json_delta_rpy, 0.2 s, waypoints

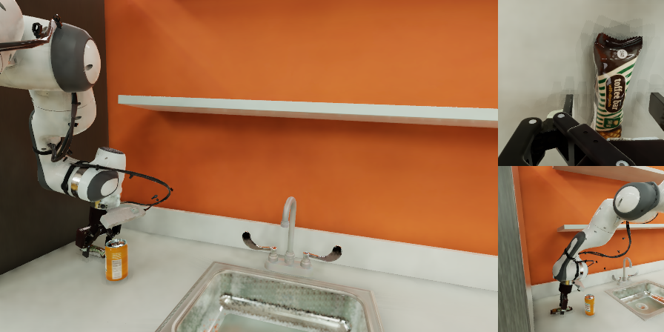R 619 320 18, 4 23 -97, -98 18 0, 74. Camera -87 -352 453, 96 25 -16, 26 -97 5

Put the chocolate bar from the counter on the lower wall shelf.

{"arm": {"position": {"x": 0.4, "y": -2.4, "z": -1.2}, "rotation": {"roll": -1.7, "pitch": 0.5, "yaw": -0.3}, "grip": 0.00}}
